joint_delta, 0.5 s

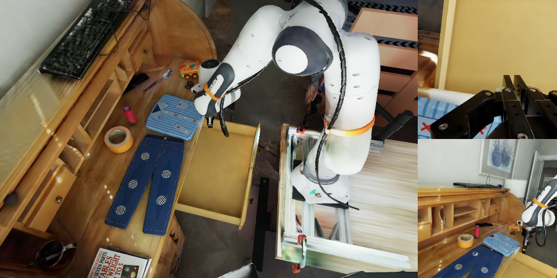R joints -15 23 -8 -136 17 156 -48, 444 -195 176, -2 7 -100, -17 98 7, 10. Camera 315 458 1109, 11 -52 -85, -98 -20 0

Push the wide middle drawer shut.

R493427476339494573494495
